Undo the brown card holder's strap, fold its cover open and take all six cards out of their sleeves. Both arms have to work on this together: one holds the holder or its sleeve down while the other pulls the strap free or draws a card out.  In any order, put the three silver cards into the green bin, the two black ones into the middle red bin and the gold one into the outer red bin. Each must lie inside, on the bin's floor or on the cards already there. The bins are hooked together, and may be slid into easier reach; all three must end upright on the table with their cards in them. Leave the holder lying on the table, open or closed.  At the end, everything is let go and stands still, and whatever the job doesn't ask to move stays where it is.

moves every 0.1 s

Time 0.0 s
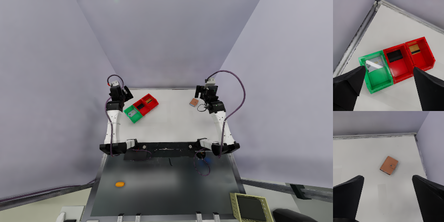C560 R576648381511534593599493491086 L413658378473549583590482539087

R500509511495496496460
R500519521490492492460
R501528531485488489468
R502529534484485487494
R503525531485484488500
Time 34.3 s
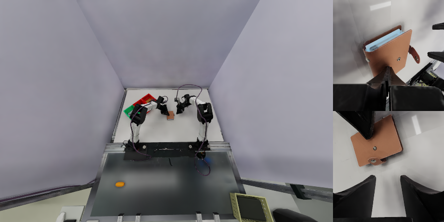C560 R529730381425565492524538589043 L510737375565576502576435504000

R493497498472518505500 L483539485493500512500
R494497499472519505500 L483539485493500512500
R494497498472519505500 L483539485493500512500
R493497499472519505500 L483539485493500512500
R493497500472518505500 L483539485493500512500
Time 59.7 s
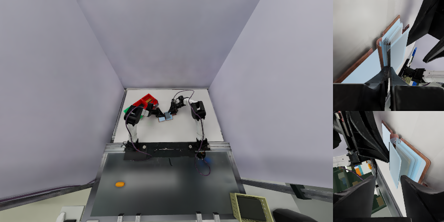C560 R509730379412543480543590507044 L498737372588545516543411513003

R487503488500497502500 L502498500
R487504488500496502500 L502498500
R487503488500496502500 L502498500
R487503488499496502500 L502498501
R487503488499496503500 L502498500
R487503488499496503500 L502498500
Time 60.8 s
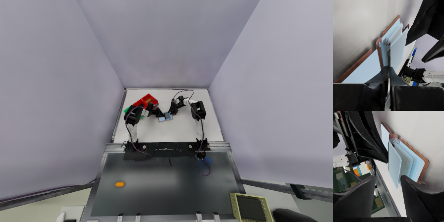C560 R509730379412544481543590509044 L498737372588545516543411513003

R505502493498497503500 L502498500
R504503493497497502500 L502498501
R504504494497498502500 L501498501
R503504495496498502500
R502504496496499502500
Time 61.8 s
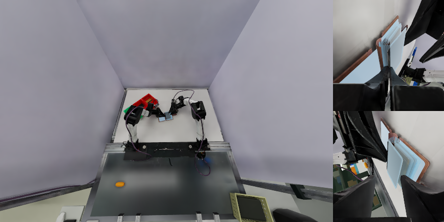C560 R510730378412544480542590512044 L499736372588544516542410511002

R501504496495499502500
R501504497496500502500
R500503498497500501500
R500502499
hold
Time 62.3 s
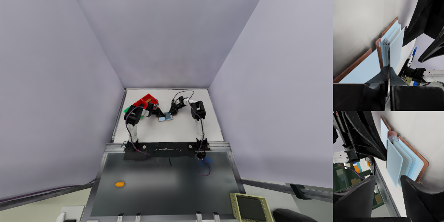C560 R510731377412542478541591509044 L499736372589544516542410511002

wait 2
L499500500500500500506
hold
R503500500
R505499501
R505499501
R505501502
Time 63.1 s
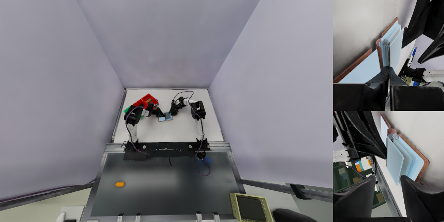C560 R510731376412541476540591507044 L499736372589544516542410511002

R503503504
R503503505
R503502505
R503502505503501499500
R503501505503501499500
R502501505503501499500
R502501505503500499500
R502501505503500499500
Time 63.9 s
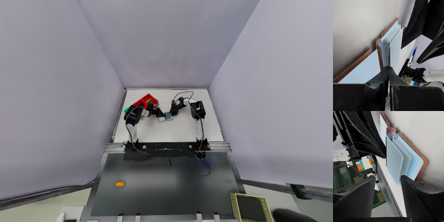C560 R510731376412540476540591506044 L499736372589544516542410511002

R502501505503500499500
R502502504
R502502503
R502502503
R502502502
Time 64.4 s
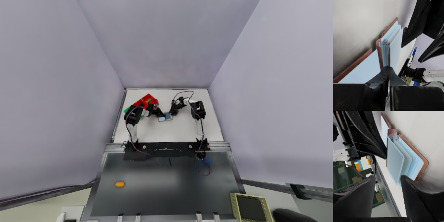C560 R510731377412540477539592508044 L499736372589544516542410511002

R501503501
R501503500
R500503499
R500502499
hold
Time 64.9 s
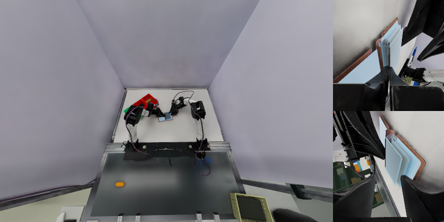C560 R511731377412541477541591509044 L499736372589544516542410511002

hold
hold
L500500499499500500514
L500500499499500500510
L500500499499500500507
hold
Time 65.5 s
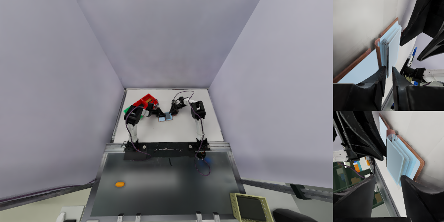C560 R511731377412542477541591509044 L499736372589544516542410511012

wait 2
R499494499500500498500 L497498499499500501500
R498488499501500497500 L494496498499500502500
R495491498502500492495 L494496498498499509500
R492493498503501488495 L495496499498499515500
R490499498504501486495 L496500501497498521500
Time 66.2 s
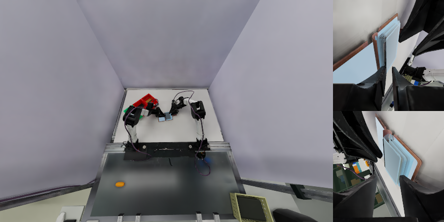C560 R511732377414546477545589508039 L498734372586549515547413512012

R487501498505500486495 L495504503497498523500
R489502499505500489495 L495510499496498520500
R492504501505500492495 L493514496496498515500
R493506501505499494495 L491514497497497511500
R493508500505499495495 L493510500498498508500
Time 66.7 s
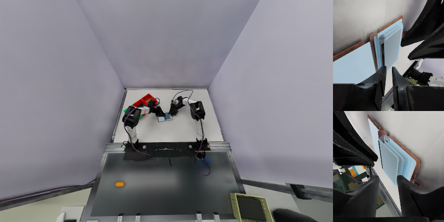C560 R509734376418553478553585507030 L498734371578562513560421515012

R493508500505499496495 L496506502500498506500
R494509500505499497495 L497504503501498505500
R495511500504498497495 L498503503501499503500
R497513500504498498495 L500501503
R497513500504498498495 L500499503
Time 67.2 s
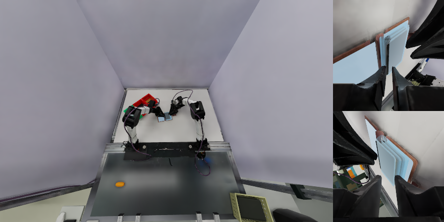C560 R509735376419555479554584508022 L497736372575565514563424516012

R497512499504498498495 L501499502
R497512499503498498495
R497511499503498498495
R497510498503498499495
R496509498503498499495
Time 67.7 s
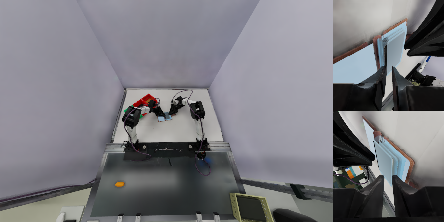C560 R509735377419555479555583509013 L497735372575565514563424515012

R497509498503498499495
R497508498502499499495
R497507498502499499495
R497506497501499499495
R497504497
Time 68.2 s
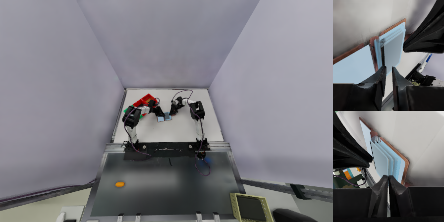C560 R509737377419556480555583511000 L497735372575565514563424515012

R498503497
R498503497
R498503497
R499503497 L497501499500499500500
R499503497 L494501498
R499503497 L491501497499498500500
R499502497 L490501497
R499502497 L493500496
R499503497 L493498498
R499503497 L494498499
R499503497 L494498499
R499503497 L494499498
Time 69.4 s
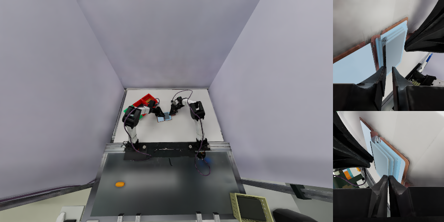C560 R509737377419556480555583511000 L497736371574565514564424516012

R499503497 L494499498
R499503497 L494499499
R499503497 L496499500
R499503497
R499503497
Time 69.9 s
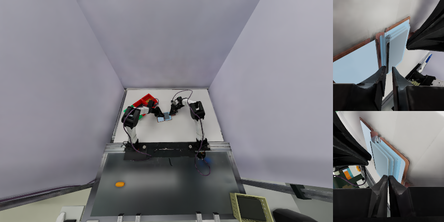C560 R509737377419556480555583511000 L495736371574566515563425517012

R499503497
R499503497
R499503497
R499503497
R499503497 L502502500
R499503497 L503505500499500500500
R499502497 L503508500498500501500
R499503497 L504511500497500501500
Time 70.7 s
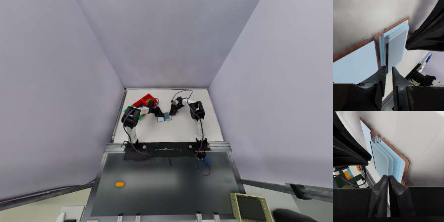C560 R509737377419556480555583511000 L495735371574565515563424517012

R499503497 L503511500497500501500
R499503497 L503510500497500501500
R499503497 L503510500497500501500
R499503497 L503510499497500501500
R499503497 L503510500497500501500
R499503497 L503510500497500501500
R499503497 L503509500497500501500
R499503497 L502504502
R499503497 L502499503
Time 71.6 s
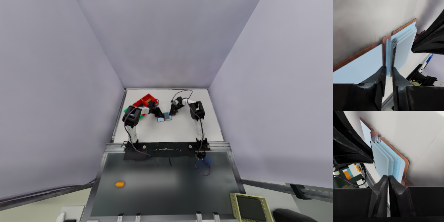C560 R509737377419556480555583511000 L495739371574566514564425519012

R499503497 L502497502
R499503497 L501499500
R499503497
R499503497
R499503497
R499503497
R499503497
R499503497 L501501500
R499503497 L503501501500501500500
R499502497 L503501501
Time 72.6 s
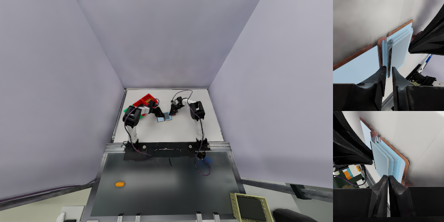C560 R509737377419556480555583511000 L496738372574566514563425518012

R499503497 L502501501
R499503497 L500502499
R499503497 L499502498
R499503497 L499502499
R499503497 L499502499
R499503497
R499503497
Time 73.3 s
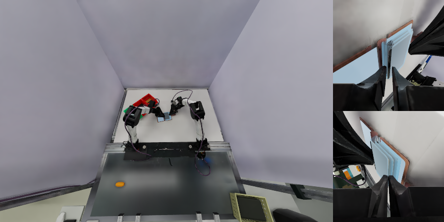C560 R509737377419556480555583511000 L496738372574566513564425518012

R499503497
R499502497
R499503497 L500500500501500500495
R499503497 L500500500501500500495
R499503497 L500500500501500500495
R499502497 L499501500500500501495
R499503497 L499501500500500501495
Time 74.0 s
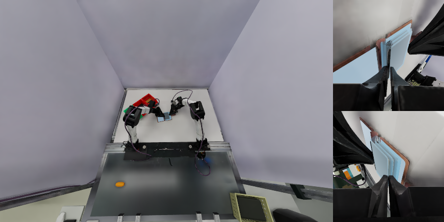C560 R509737377419556480555583511000 L496738372574565513563425518006

R499503497
R499503497 L499501500500500501506
R499502497
R499503497
R499503497
R499503497
R499502497
R499503497
R499503497
R503497497
R506493497
R506492497
R506488498499499502540 L500500500
R507484498498500505540 L500499500
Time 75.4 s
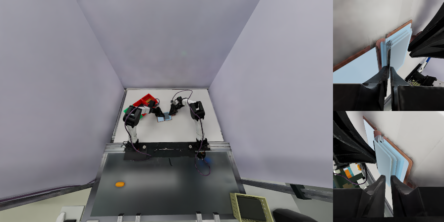C560 R508734376417552479550586512022 L496738372574566513564425517005

R508483498498500505535 L500498500
R514493500498501501508 L500498500
R513493499498501501505 L500497500
R512492500496502504500 L500496500
R511492500495502507500 L500494500
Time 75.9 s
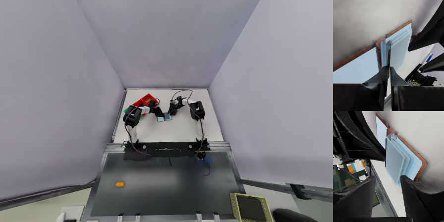C560 R507732376415547477545588514043 L496738372574566513564425518005

R511493500495502506500 L500494500
R510493501495502506500 L500495500
R509493501496502504500 L500495500502499495500
R509493501496502503500 L500495500503499490500
R509493501496503503500 L500495499504500485500
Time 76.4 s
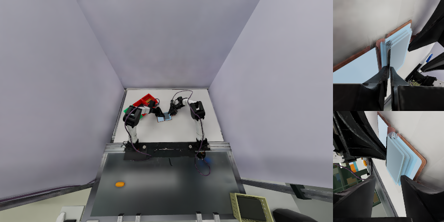C560 R508732376413544477542590513044 L497738372575564514562424517005

R509493501496503503500 L501495498504500481500
R508493501496502502500 L501495498504501480500
R504492502498502502500 L502495498503501478500
R500491500 L503495499502502482500
R497491500 L503494498501502487500
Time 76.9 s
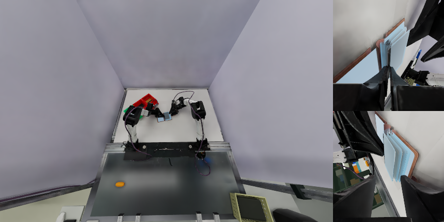C560 R510732376412543478542590509044 L497738372585550517548414514004

R497492500 L502494498501502492500
R498493500 L501495498501501494500
R498494500 L501495498501501494500
R498495501 L500496497501502494500
R499496501 L500496498501502495500
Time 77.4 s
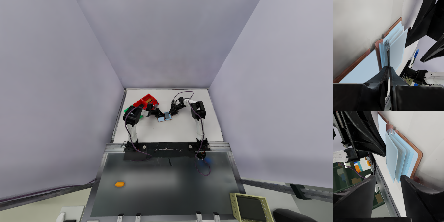C560 R510731376412541477541591508044 L497737372587547517545412514004

R499496501 L500496498500502496500
R500496501 L501497498
R499496501 L501497499
R500497501
R500497501
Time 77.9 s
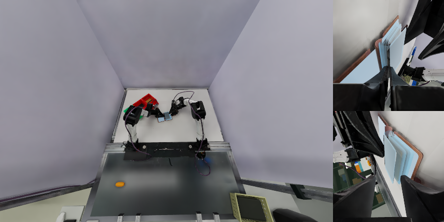C560 R510731376412541477541591507044 L497736371588544516542410513003

R500497502
R500497501 L500501501500500501506
R500498501
hold
hold
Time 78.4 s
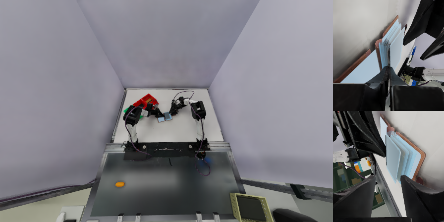C560 R510730376412541478541591508044 L497736371588544516542410513002

hold
hold
R497501500500499500500
R495501499
R493502499500498500500
R491502499501497500500
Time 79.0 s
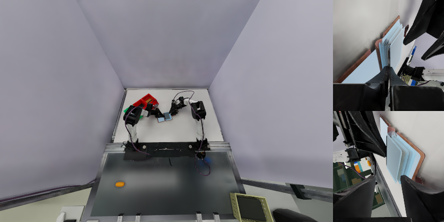C560 R510730376412541478540591509044 L497737371588545515543411514002

R491502499501497500500
R492503498
R496506497
R497506498
R498506498
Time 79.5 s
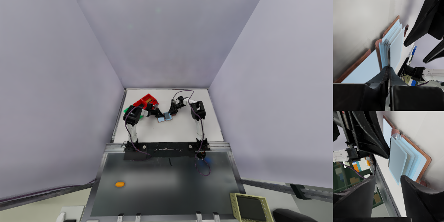C560 R508729376412541477540591511044 L497737371588545515543411514002

R498506498
R498507498
R498508498
R499508498
R500508498
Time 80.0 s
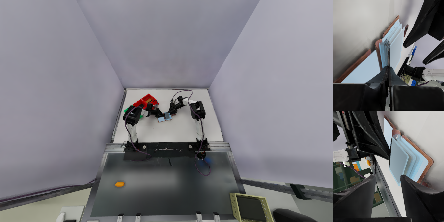C560 R508729376412541476540591510044 L497737371588545515543411514002

R501506499
R501503500
hold
hold
hold
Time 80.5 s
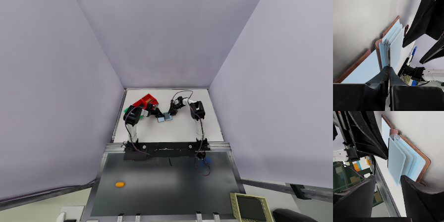C560 R508730376412541476540591510044 L497737371588545515543411514002

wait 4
L500499499501500498500
L500498499501500496500
L500497499501500494500
L500496498501500492500
L500495497500500493500
L500495495499501494500
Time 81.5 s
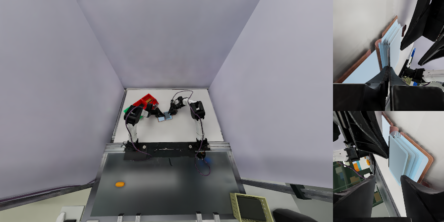C560 R508730376412541476540591510044 L498736373589541519540409510002

L499496493498501496500
L498498492497501496500
L497499491496502497500
L498499492496502497500
L499499493497502498500
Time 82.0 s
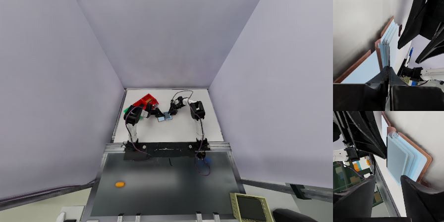C560 R508730376412541476540591510044 L497735373591538518537408510001

L499500494497501499500
L500501495
L500501498
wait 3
R505499501500501500500 L500503500
R510499502499502500500 L500505500
R513498503 L500507500
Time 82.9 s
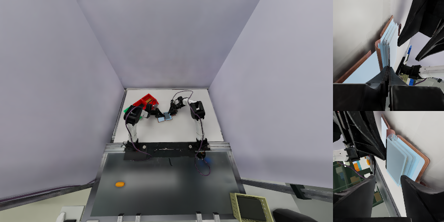C560 R508730376412541476540591510044 L497735371591537517536407512001

R512498502 L500507500
R510498502 L500506501500500501514
R507498502 L500505501500500501511
R504498501 L500504501500499501508
R504498502 L500503501
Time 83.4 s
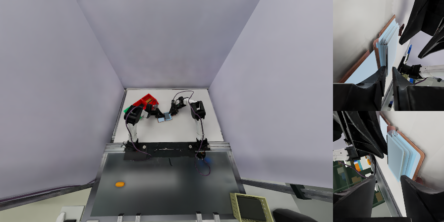C560 R510730376412541476541591508044 L497736371591537516536407512013

R504498502 L500503502
R503498502 L500503502
R503498502 L497502501501499503500
R501498501 L495500501500499504500
R500498501 L493498500500499506500
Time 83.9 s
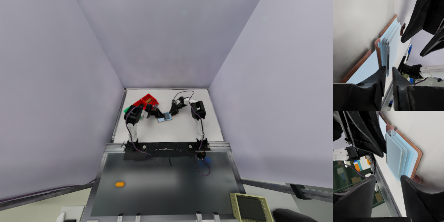C560 R511731376412541476541591509044 L497737370591538515537408513013

R499498500 L493496501499499513500
R499498500 L493494503499499520500
L494491506500499525500
R499498500 L496491505501500529500
L496495499500501523500
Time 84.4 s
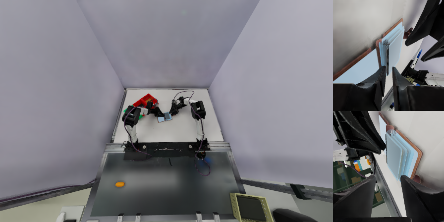C560 R511730376412541476541591509044 L496735373582556515554417515013

L496499495499501516500
L494501495500500510500
L495498498501500507500
L497495502503500504500
L498493503504500503500
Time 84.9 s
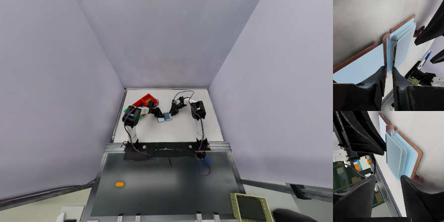C560 R511730376412541476541591509044 L495738370576564511562424518013

L500491504504500502500
L501490505504500501500
L501492504503500500500
L501497503
hold
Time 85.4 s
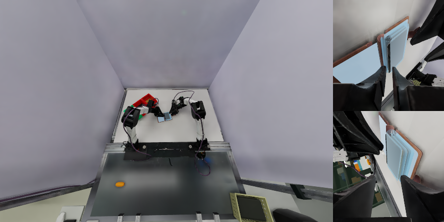C560 R511730376412541476540591509044 L494735371575565514563424515013

L500502499
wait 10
L502502500499499503500
L504502500498499506500
L503502500499499506500
L503501501499499504500
L500501501499498503500
L499501502498498502500
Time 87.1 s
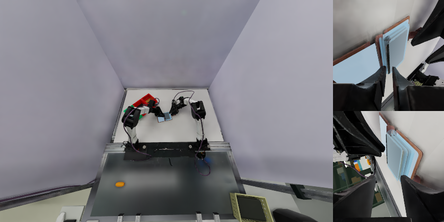C560 R511730376412541476540591509044 L495735371573567514566426515013

L499501502498498502500
hold
hold
hold
hold
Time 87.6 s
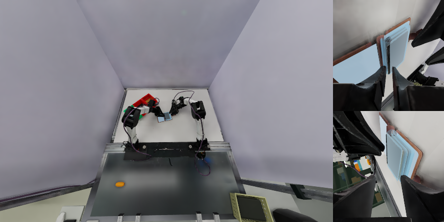C560 R511730376412541476540591509044 L495735371571569515567427516013

hold
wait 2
L501504500
L503506500499501500500
L504509500
L504509501499501501500
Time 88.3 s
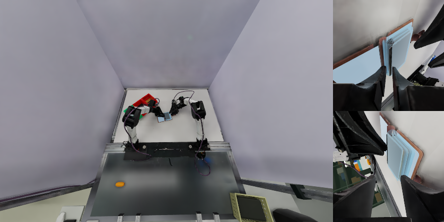C560 R511730376412541477540591509044 L495737371571569513567428518013

L503505500
L502501502
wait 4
L502501500
L503501501500501499500
L503501501
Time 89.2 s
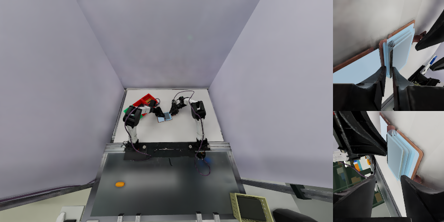C560 R511730376412541477540591509044 L496738372570570513568429518013

L502500501
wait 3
L502499500
L503499500
L503499500
L502499500
L502499501
L501499501
hold
hold
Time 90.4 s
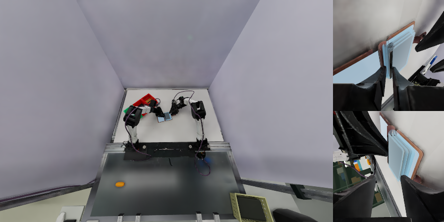C560 R511730376412541477540591509044 L497738372571570512568428517013

hold
hold
L496495499501500499500
L492490498502498499500
L492491498
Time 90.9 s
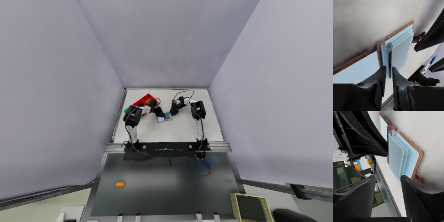C560 R511730376412541477540591509044 L497738372571569512567428517013

L494492496
L494492497
L494492498
L494492497
L494492497
